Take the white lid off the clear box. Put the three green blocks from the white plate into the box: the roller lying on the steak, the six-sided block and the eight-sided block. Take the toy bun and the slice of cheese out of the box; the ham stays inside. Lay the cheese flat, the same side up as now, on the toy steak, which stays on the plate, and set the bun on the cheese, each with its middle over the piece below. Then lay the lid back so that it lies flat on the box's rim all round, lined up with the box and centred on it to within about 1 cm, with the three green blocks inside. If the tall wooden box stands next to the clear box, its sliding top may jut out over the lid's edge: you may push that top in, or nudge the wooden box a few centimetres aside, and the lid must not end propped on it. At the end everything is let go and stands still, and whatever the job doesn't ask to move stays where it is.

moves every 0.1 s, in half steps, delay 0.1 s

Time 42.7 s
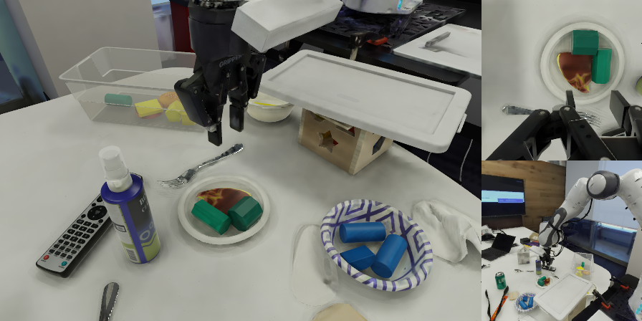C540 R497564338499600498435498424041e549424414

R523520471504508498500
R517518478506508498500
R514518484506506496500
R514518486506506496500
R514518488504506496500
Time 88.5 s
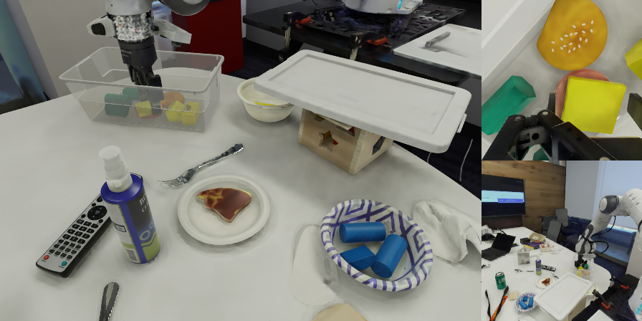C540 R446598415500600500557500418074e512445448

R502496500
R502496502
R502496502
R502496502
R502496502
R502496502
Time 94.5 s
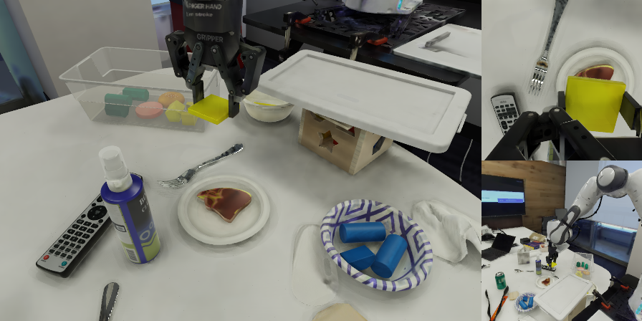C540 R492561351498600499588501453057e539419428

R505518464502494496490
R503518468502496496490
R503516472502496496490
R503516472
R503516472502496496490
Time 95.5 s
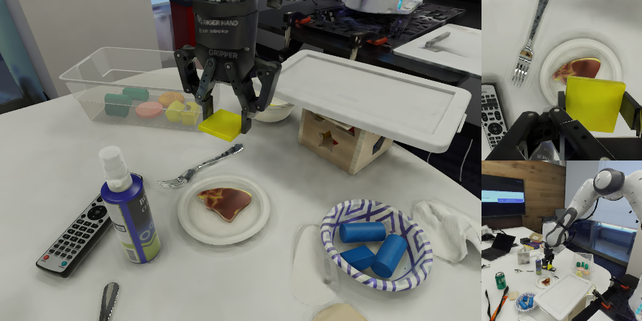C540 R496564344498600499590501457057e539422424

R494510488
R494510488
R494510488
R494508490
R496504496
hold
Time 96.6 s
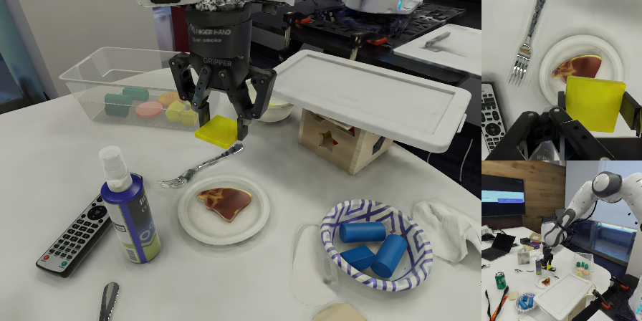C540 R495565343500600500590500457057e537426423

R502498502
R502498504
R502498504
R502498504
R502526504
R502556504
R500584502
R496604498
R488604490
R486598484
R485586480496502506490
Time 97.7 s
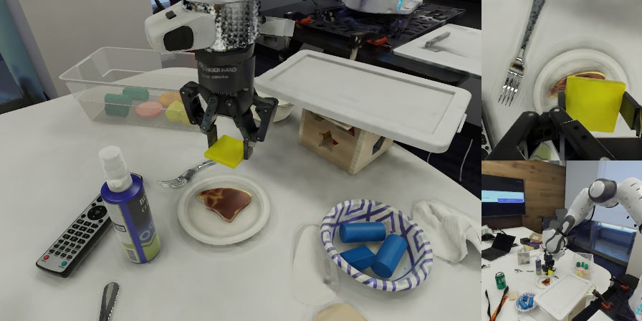C540 R497578346503600502591498458057e534432421

R485572478496502506490
R485552478498502506490
R485544480498502506490
R484538482496502506490
R484536484496502508490
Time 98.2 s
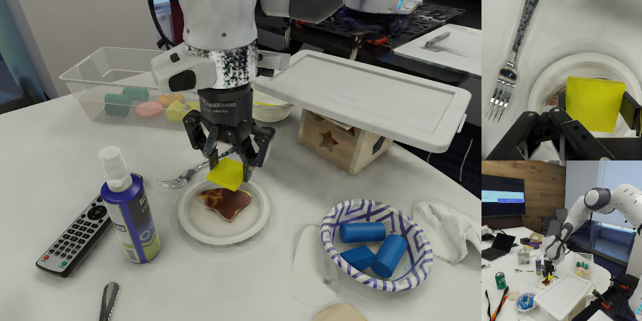C540 R497588345503600502591498458057e532440417

R486532484496502508490
R486532486498502506490
R488530484498502506490
R486530486498502506490
R486530486498502506490
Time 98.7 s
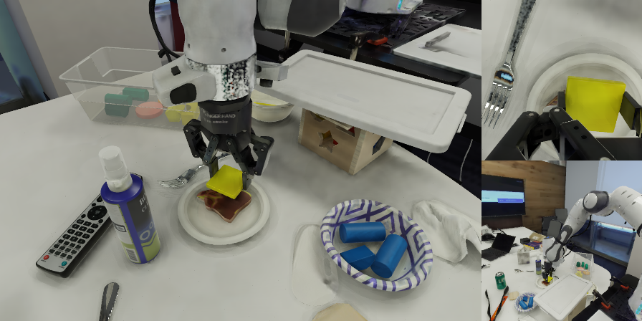C540 R497592345503600501591498458057e531443416

R488528488498502508490
R488524486498502508490
R488518486496502508490
R488514486496502506490
R486512488496504506490
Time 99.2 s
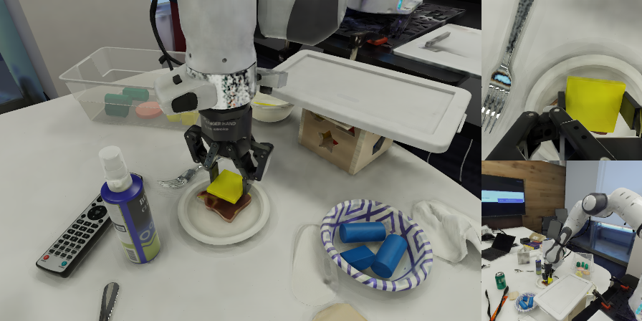C540 R497595345503600502591498458057e531445416

R486512488498504506490
R488512488498504506490
R492510490498502506490
R496508492
R498504496
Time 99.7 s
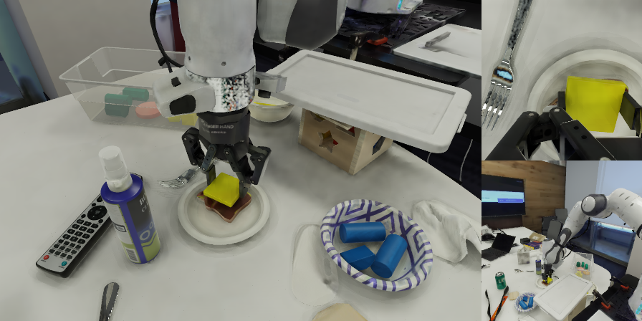C540 R495596344501600500591499458057e532446415

hold
hold
hold
hold
hold
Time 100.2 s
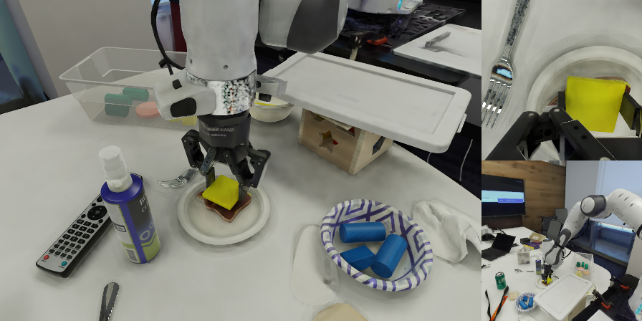C540 R495596343500600500590500457057e532447414

hold
R502498502500500498514
R502496502500500498514
R502496502500500498514
R502494502500500498507
R502486502
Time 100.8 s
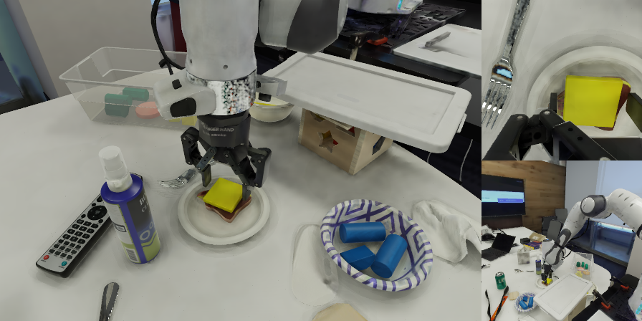C540 R495596343500600500590500457071e532447414

R502478502
R502460502
R504442502
R504428510
R507420520
R503416544506496494500
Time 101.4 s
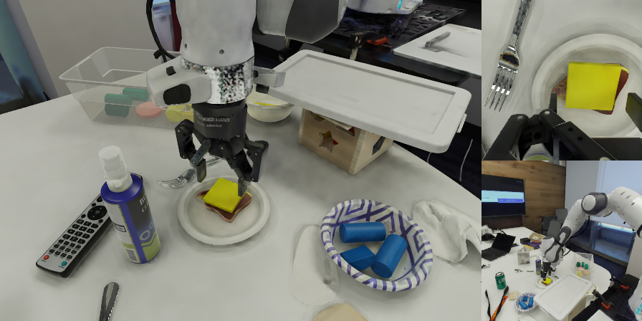C540 R493591341498600499590501457071e533443415

R498416562506494494500
R492424582506492494500
R488432596508490492500
R487440600508488492500
R487446600508486492500
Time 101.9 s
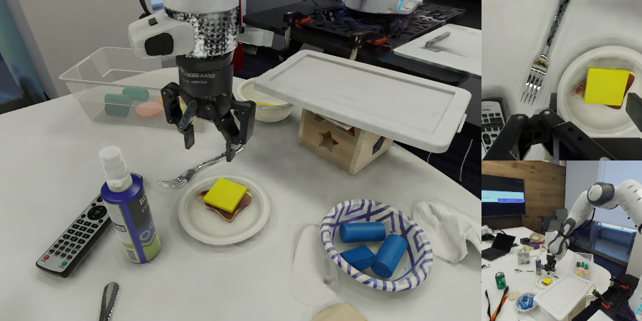C540 R488579350498600500591502459071e532433422

R487450600506486492500
R490454596506486492500
R488458598506486494500
R488460598506486494500
R488462596506486494500
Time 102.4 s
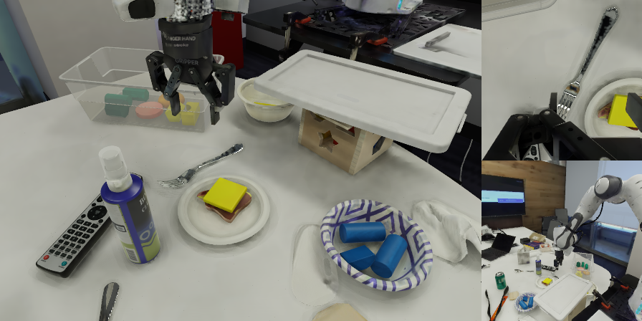C540 R481574364500600502593501463071e530426430

R486462596506486494500
R484464598508486494500
R484466594508486494500
R484468594506486494500
R482470596506486494500
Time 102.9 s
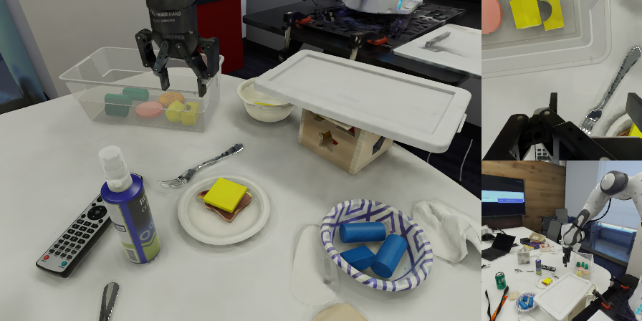C540 R475570381500600505595501469071e529421438

R482472594506486494500
R482474596506486496500
R480474596506486496500
R482476594506486496500
R480478596506486496500
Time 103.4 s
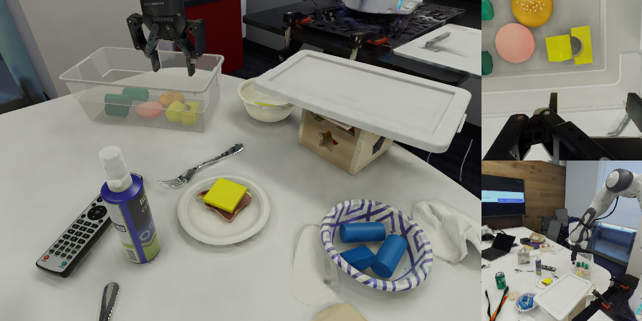C540 R468567397501600507597501474071e528418446

R478480597508486496500
R478482593508486496500
R480484590508486496500
R482488582506488494500
R486488572506488494500
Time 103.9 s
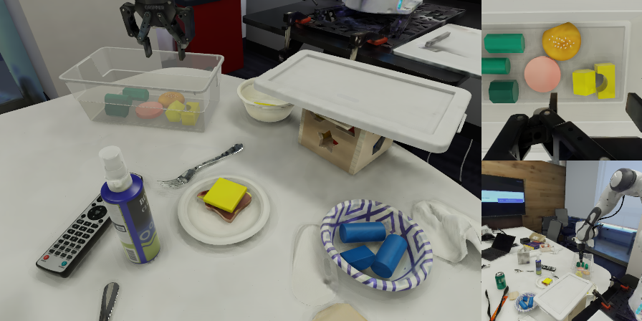C540 R460566414501599511598501481071e527417453

R490490562504490496500
R493488550504490496500
R497492540504492496500
R499494532504492496500
R499496528504492496500
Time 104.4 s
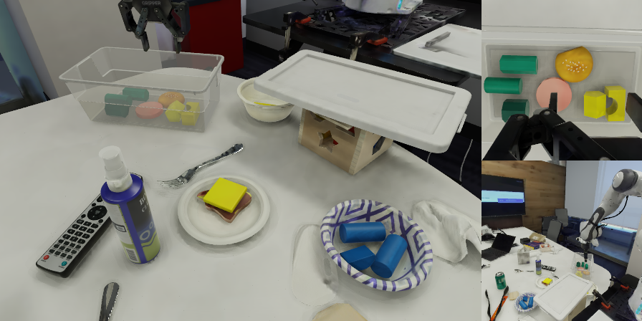C540 R457566423501599512599501484071e526417456

R499498526504492496500
R499500526502494496500
R497504526502494496500
R499504524502494496500
R500504518502494496500
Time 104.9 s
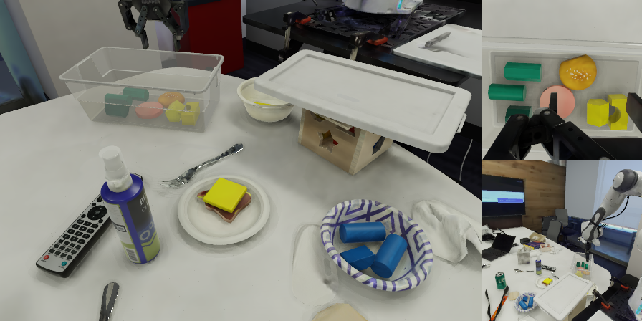C540 R455567427501599513599501485071e526417457

R502504510
R504504506
R504504506
R504504506
R504502506
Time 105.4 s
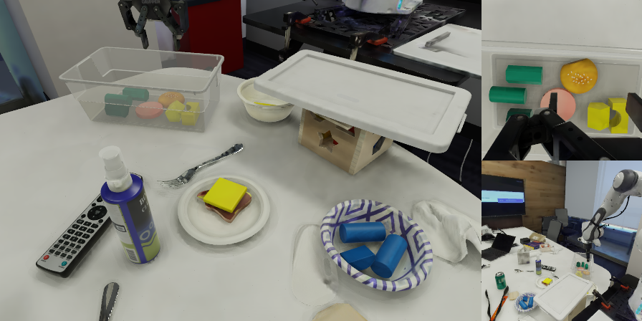C540 R455567428501599514599501487071e525417458

R502500504
hold
hold
hold
R498500496
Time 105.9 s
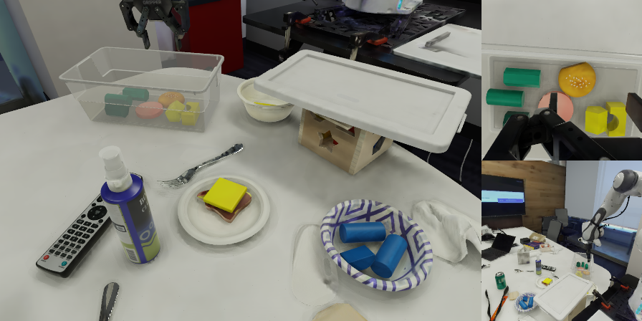C540 R456567429502599514599500488071e525417458

R500500496
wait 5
R498530498500514500513
R498560498500528500513
R498558498500526502510
R496576498500526502500
